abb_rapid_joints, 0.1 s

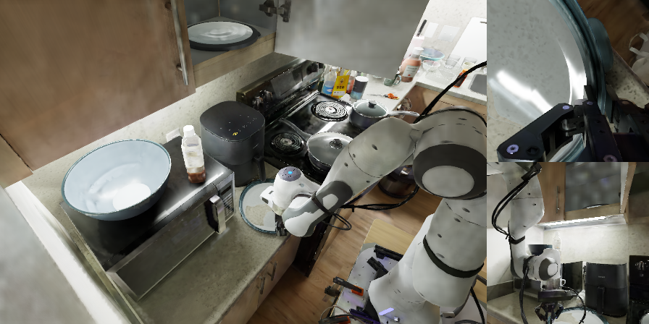R joints 2 9 1 -149 1 159 -37, 437 26 20, 0 1 -100, -65 76 0, 14. Camera 235 532 930, 43 -57 -70, -80 -60 0
MoveAbsJ [2.2,8.6,1.0,-149.4,0.8,158.8,-37.2], vmax, fine, tool0;
g_MoveTo 14.3;

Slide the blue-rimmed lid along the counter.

MoveAbsJ [1.0,7.3,1.7,-148.1,4.5,154.4,-41.1], vmax, fine, tool0;
g_MoveTo 0.0;
